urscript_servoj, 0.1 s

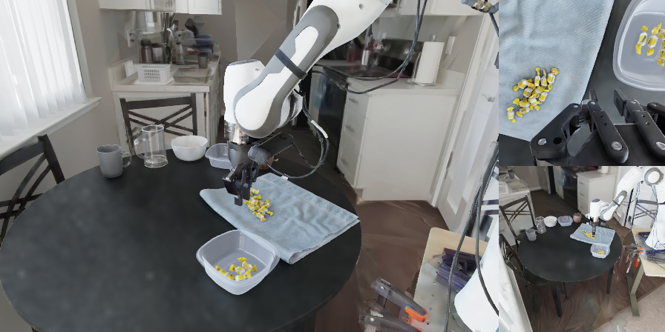R joints -10 23 8 -124 -6 147 3, 567 -17 127, 0 -2 -100, -2 100 -2, 30. Camera 152 589 550, 50 -76 -41, -83 -55 2
servoj([-0.1706, 0.3968, 0.1430, -2.1593, -0.1087, 2.5639, 0.0503])
rq_move(167)

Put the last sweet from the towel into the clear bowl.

servoj([-0.2683, 0.5732, 0.1260, -1.9109, -0.0902, 2.4872, -0.1056])
